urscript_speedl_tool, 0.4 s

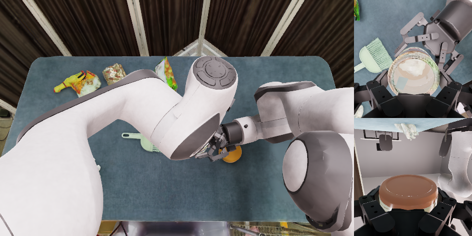R 52 666 187, -96 -10 -26, 27 0 -96, 81. L 57 603 189, 0 100 0, 84 0 -54, 81. Camera 826, 0 93 38, 100 0 0

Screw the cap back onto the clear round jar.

speedl(in_tool([0.000, 0.000, 0.000, 0.00, 0.00, 0.00]), a=5) # right
rq_move(130) # right
speedl(in_tool([0.000, 0.003, 0.011, 0.00, 0.00, 0.00]), a=5) # left
rq_move(131) # left
